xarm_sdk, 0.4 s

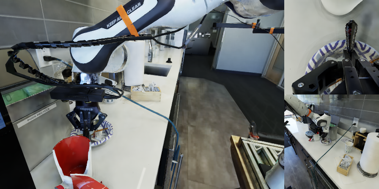R 663 145 44, -8 25 -97, 96 29 0, 9. Camera 370 468 387, 28 -87 -40, -94 -33 5
arm.set_servo_cartesian([663.2, 145.4, 44.4, -179.9, -14.9, 107.0])
arm.set_gripper_position(84)

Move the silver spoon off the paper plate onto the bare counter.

arm.set_servo_cartesian([638.0, 116.8, 90.4, -179.8, -14.6, 107.1])
arm.set_gripper_position(0)
